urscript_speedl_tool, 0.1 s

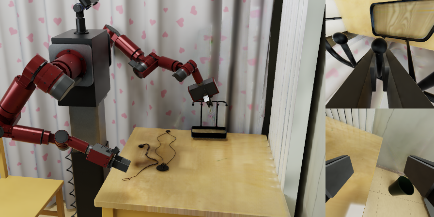R -146 711 1294, 91 39 -12, 0 -28 -96, 78. L 264 686 1957, 41 87 27, -91 40 11, 6. Camera 883, 0 34 94, 100 0 0

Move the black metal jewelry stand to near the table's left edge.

speedl(in_tool([0.000, 0.000, 0.000, 0.00, 0.00, 0.00]), a=5) # right
rq_move(1) # right
speedl(in_tool([0.007, 0.001, 0.012, 0.00, 0.00, 0.00]), a=5) # left
rq_move(255) # left
